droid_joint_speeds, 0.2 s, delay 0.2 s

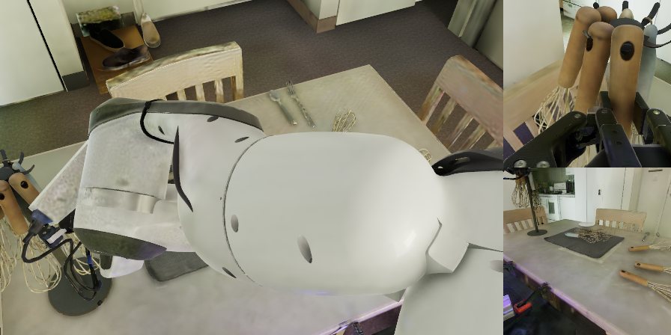R joints 23 -11 15 -138 146 162 32, 479 368 362, 62 69 -37, 73 -68 -4, 24. Camera -28 204 958, 59 -24 -77, -37 -93 0

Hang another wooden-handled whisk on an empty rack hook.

[0.00, 0.00, 0.00, 0.00, 0.00, 0.00, 0.00, 1.00]
